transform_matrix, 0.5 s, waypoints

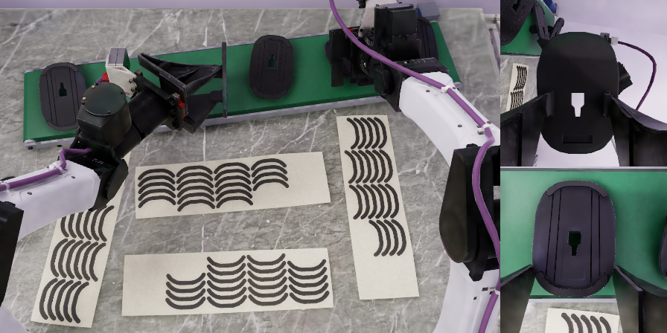R 552 -208 77, 72 14 -68, 19 -98 0, 79. L 433 54 184, 78 -62 -13, 16 -1 99, 64. Camera 2 -5 863, 39 -1 -92, 3 -100 2
right matrix: 0.664 0.189 0.724 0.552 0.129 -0.982 0.137 -0.208 0.737 0.002 -0.676 0.077; gripper: 0.079
left matrix: 0.610 0.157 0.776 0.433 0.787 -0.012 -0.616 0.054 -0.087 0.988 -0.131 0.184; gripper: 0.064

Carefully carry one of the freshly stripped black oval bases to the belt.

right matrix: 0.643 0.188 0.743 0.552 0.126 -0.982 0.140 -0.208 0.756 0.004 -0.655 0.091; gripper: 0.086
left gripper: 0.050
